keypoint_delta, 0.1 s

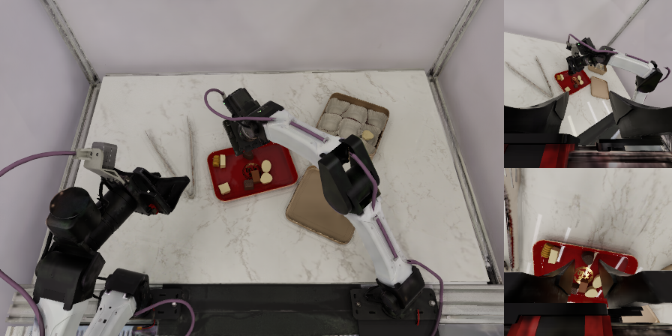R -40 907 598, -23 86 46, 90 1 44, 48. L -185 643 354, 51 13 85, 77 -50 -39, 87. Camera 955, -2 86 50, 100 3 0

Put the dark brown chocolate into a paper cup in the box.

R498519504506507492506505492 L500500500
